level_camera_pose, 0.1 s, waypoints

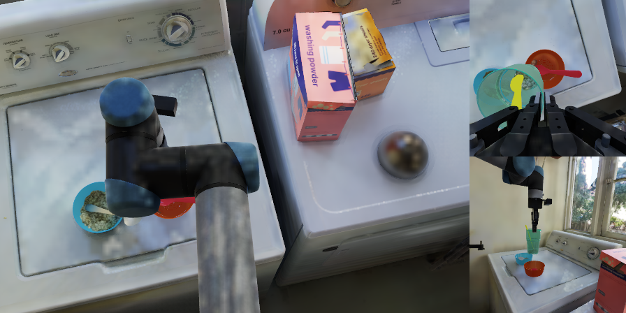R -154 1011 362, 1 100 1, 99 -1 -15, 4. Camera 1274, 0 94 35, 100 0 0
R462753341501600501599499485004

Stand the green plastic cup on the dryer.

R479753343501600502597500478000
